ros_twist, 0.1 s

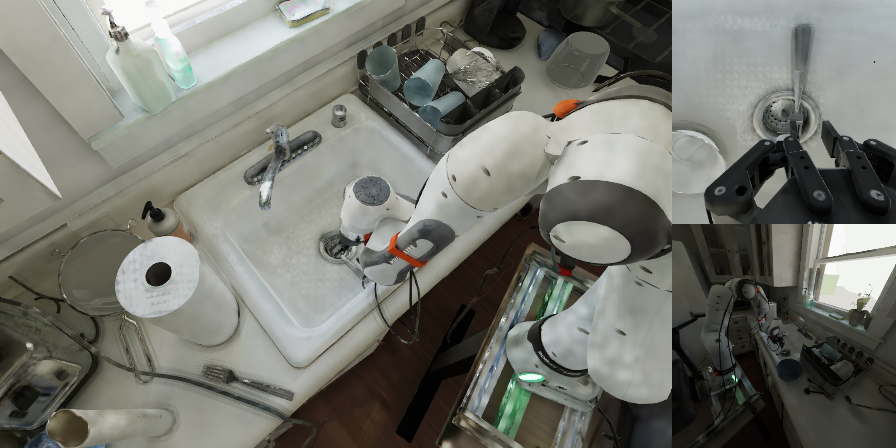R 526 14 -88, 15 -3 -99, 22 97 1, 27. Camera 335 373 835, 24 -39 -89, -84 -55 1

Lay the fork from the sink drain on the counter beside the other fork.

twist: {linear: {x: 0.007, y: -0.002, z: -0.037}, angular: {x: -0.02, y: -0.03, z: 0.01}}
gripper: {position: 0.027}
